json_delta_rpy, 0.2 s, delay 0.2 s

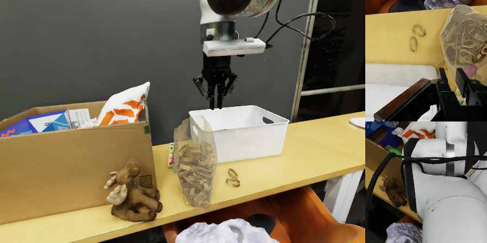R 724 76 289, 4 -4 -100, 44 90 -2, 19. Camera 368 470 427, 75 -56 -34, -61 -79 -4

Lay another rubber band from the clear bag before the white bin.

{"arm": {"position": {"x": -2.8, "y": 6.4, "z": -26.4}, "rotation": {"roll": 0.0, "pitch": -0.3, "yaw": 0.0}}}
